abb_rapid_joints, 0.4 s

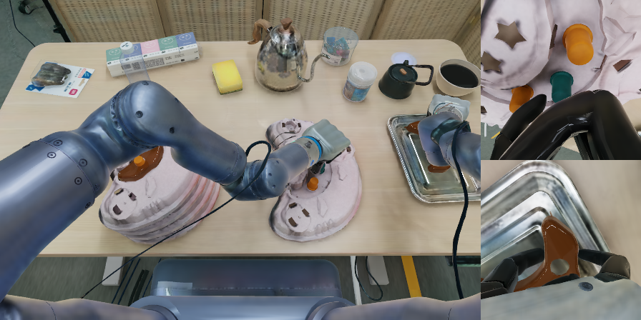R joints 49 -106 23 -18 -3 28 -56, 517 -475 17, 6 6 -100, 88 -48 2, 38, tips 1 96 117, -10 126 142, -19 80 94, -33 81 77, -49 81 65. L joints -101 -118 -14 -57 6 38 58, 380 -178 54, -23 -20 -95, 67 -74 -1, 29, tips 14 95 113, 36 120 138, 34 77 90, 45 78 69, 61 79 61. Camera 4 4 700, 52 1 -86, 1 -100 -1
T_ROB_R: MoveAbsJ [49.1,-106.5,23.5,-18.2,-2.6,27.6,-56.3], vmax, fine, tool0;
T_ROB_R: g_MoveTo 37.6;
T_ROB_R: Set_thumb [1.5,96.0,117.1];
T_ROB_R: Set_index [-9.9,126.3,142.2];
T_ROB_R: Set_middle [-19.3,80.2,93.7];
T_ROB_R: Set_ring [-33.3,81.2,77.0];
T_ROB_R: Set_little [-48.7,80.8,65.0];
T_ROB_L: MoveAbsJ [-101.3,-117.9,-14.0,-56.7,5.7,37.6,58.2], vmax, fine, tool0;
T_ROB_L: g_MoveTo 29.2;
T_ROB_L: Set_thumb [13.9,94.6,113.4];
T_ROB_L: Set_index [36.0,119.5,138.2];
T_ROB_L: Set_middle [33.8,77.1,89.6];
T_ROB_L: Set_ring [44.8,78.2,69.3];
T_ROB_L: Set_little [61.0,78.6,60.6];

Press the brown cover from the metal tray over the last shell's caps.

T_ROB_R: MoveAbsJ [49.2,-106.6,23.5,-17.9,-2.2,27.9,-56.8], vmax, fine, tool0;
T_ROB_R: g_MoveTo 0.0;
T_ROB_R: Set_index [-9.8,127.1,142.3];
T_ROB_L: g_MoveTo 35.7;
T_ROB_L: Set_ring [44.7,78.3,69.2];
